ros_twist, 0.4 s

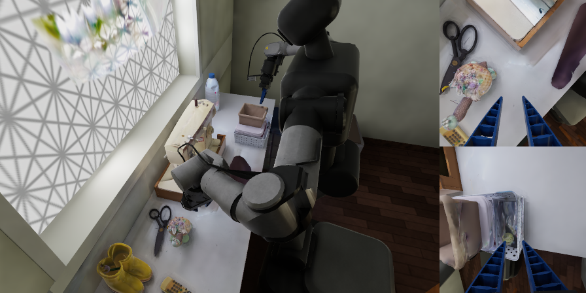R 275 -474 126, 5 46 -89, 8 -89 -46, 27. L 258 328 142, 14 -23 -96, -62 -78 10, 31. Camera -15 796 901, 30 -69 -66, -92 -40 0

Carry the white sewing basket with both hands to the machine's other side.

right_twist: {linear: {x: 0.000, y: 0.000, z: 0.000}, angular: {x: 0.00, y: 0.00, z: 0.00}}
right_gripper: {position: 0.026}
left_twist: {linear: {x: -0.043, y: -0.447, z: -0.065}, angular: {x: -0.75, y: 0.05, z: 0.21}}
left_gripper: {position: 0.031}
